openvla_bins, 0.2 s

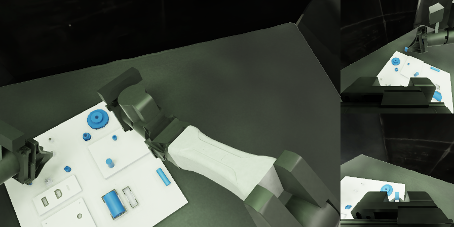R -127 -10 729, -59 -39 71, 75 -59 30, 9. L -288 92 634, 39 -39 83, 88 43 -21, 25. Camera 754, 0 -43 -90

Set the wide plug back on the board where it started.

128 136 145 128 131 130 0 128 128 128 128 128 128 87
